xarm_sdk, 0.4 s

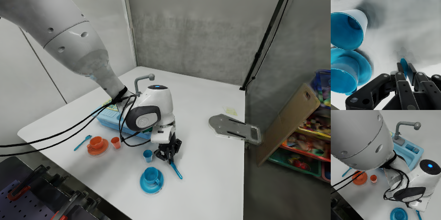R 490 -280 29, -14 -21 -97, 86 -51 -2, 15. Camera 212 -390 564, 70 34 -63, 43 -90 0
arm.set_servo_cartesian([490.3, -280.4, 29.3, -179.0, 14.8, 59.7])
arm.set_gripper_position(142)

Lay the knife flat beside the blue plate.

arm.set_servo_cartesian([485.5, -270.6, 19.2, -179.6, 13.9, 59.5])
arm.set_gripper_position(309)
